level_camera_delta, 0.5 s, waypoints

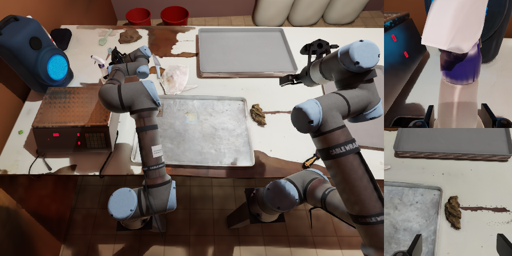R 391 595 540, -2 86 50, 100 -1 6, 88. L -542 932 922, -89 42 -15, -17 0 99, 59. Camera 1024, 0 87 50, 100 0 0

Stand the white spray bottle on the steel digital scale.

R492501502499500500473 L509470502500500500460
